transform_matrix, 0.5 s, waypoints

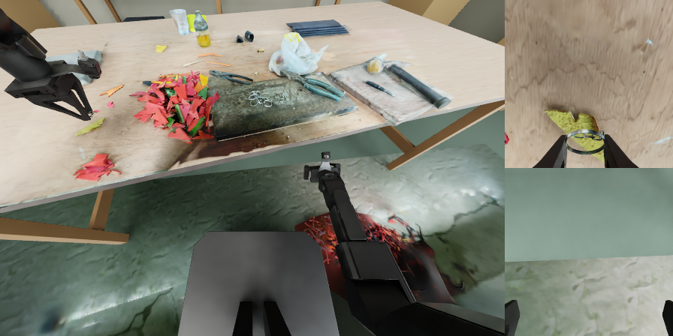R 562 -283 -289, 83 -10 -54, -1 -99 17, 99. L 515 440 47, 0 0 -100, -95 -32 0, 24. Base. Camera 219 23 280, 50 0 -86, 0 -100 0
right matrix: 0.552 -0.011 0.834 0.562 0.133 -0.986 -0.101 -0.283 0.823 0.167 -0.543 -0.289; gripper: 0.099
left matrix: 0.316 -0.949 0.004 0.515 -0.949 -0.316 0.003 0.440 -0.002 -0.005 -1.000 0.047; gripper: 0.024
base: 0.000 0.000 0.000

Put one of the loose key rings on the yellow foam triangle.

right matrix: 0.551 -0.011 0.835 0.562 0.134 -0.986 -0.101 -0.283 0.824 0.167 -0.541 -0.289; gripper: 0.100
left matrix: 0.317 -0.948 0.008 0.513 -0.948 -0.317 0.001 0.450 0.002 -0.008 -1.000 0.034; gripper: 0.019
base: 0.000 0.000 0.001
